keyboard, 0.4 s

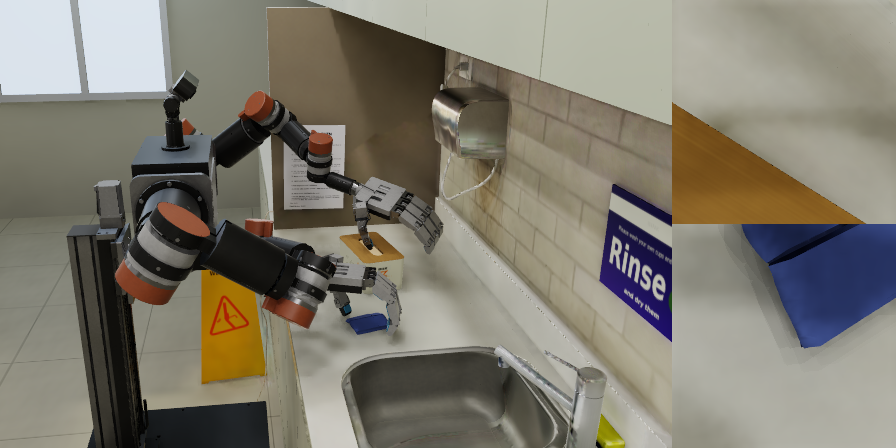R 61 807 1545, 5 100 0, -76 4 65, 94, tips -100 -49 145, -135 -162 144, -104 -176 142, -78 -195 139. L 153 723 1840, 13 92 37, 99 -11 -8, 144, tips -104 36 147, -158 206 126, -126 220 127, -95 235 127. Camera 840, 0 34 94, 100 0 0

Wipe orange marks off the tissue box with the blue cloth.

R> f7 z3
